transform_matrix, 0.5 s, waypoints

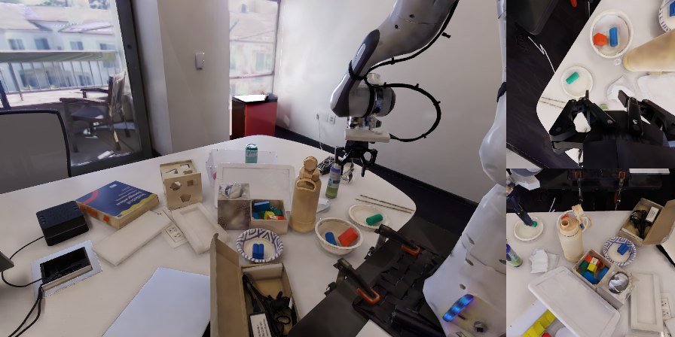R 422 -303 189, -14 10 -99, 79 62 -5, 69. Camera 36 535 641, 66 -59 -46, -66 -75 4
matrix: -0.604 0.785 -0.136 0.422 0.780 0.617 0.100 -0.303 0.162 -0.046 -0.986 0.189; gripper: 0.069

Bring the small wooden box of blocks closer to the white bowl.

matrix: -0.015 0.995 -0.097 0.543 1.000 0.015 0.000 -0.237 0.001 -0.097 -0.995 0.225; gripper: 0.033
